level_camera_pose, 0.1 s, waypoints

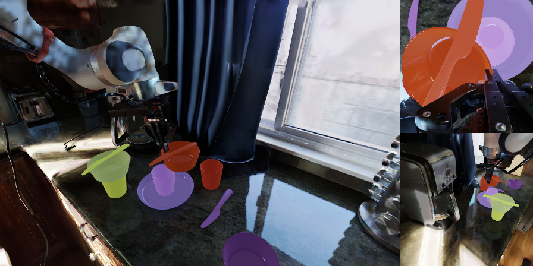R -111 337 529, 21 97 -10, -89 24 40, 3. Camera 487, 0 47 88, 100 0 0
R472584382521597490411524540003

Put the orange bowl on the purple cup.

R465582380523597490411525538000
